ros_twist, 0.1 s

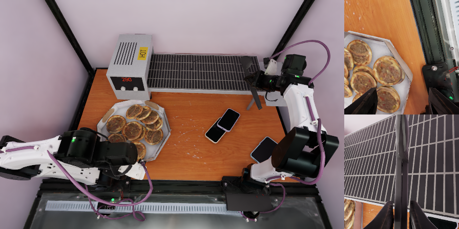R 399 -314 259, 68 43 -59, 10 -85 -51, 14. L 30 167 222, 17 -24 -95, -93 28 -24, 50. Camera -147 1 851, 52 2 -85, 2 -100 -2

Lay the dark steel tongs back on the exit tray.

right_twist: {linear: {x: 0.035, y: -0.145, z: 0.008}, angular: {x: -0.26, y: 0.01, z: -0.11}}
right_gripper: {position: 0.000}
left_twist: {linear: {x: 0.004, y: -0.004, z: 0.001}, angular: {x: 0.05, y: 0.03, z: 0.03}}
left_gripper: {position: 0.050}
